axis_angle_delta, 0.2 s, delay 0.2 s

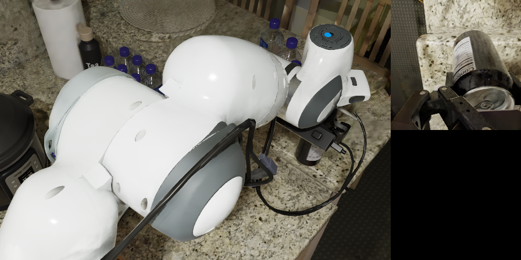R 707 -172 247, 25 -6 -97, 24 97 1, 67. Camera 4 -232 985, 59 32 -74, 48 -88 0

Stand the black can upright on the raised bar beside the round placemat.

position: 9.3 -4.8 -2.0; rotation: -0.37 0.01 -0.93 1.6; gripper: 2.7
